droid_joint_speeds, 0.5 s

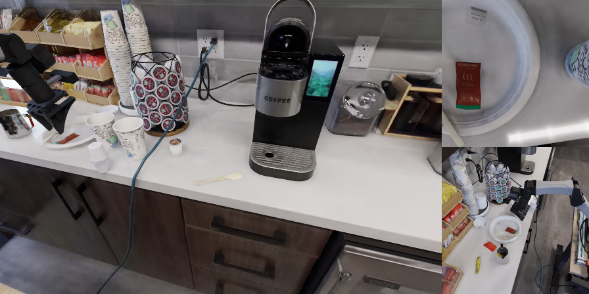R joints 12 137 131 -70 5 18, 467 102 99, 25 -3 -97, -10 -99 0, 50. Camera 70 -580 453, 77 24 -59, 30 -95 0

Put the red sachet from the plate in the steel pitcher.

[0.03, 0.13, 0.09, 0.03, 0.01, 0.03, 0.32]
